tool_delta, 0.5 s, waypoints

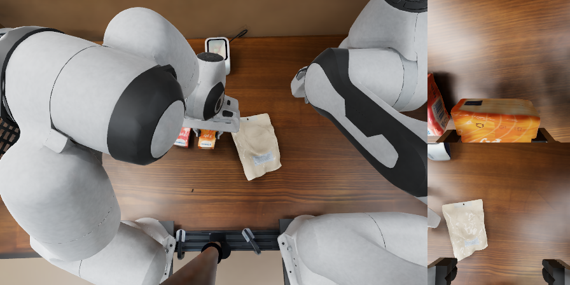R 267 576 304, 0 100 -3, 100 1 3, 78. L -29 836 309, -5 91 -41, 99 0 -12, 48. Camera 896, -1 95 32, 100 1 0

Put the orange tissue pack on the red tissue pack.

L511505522500500500493
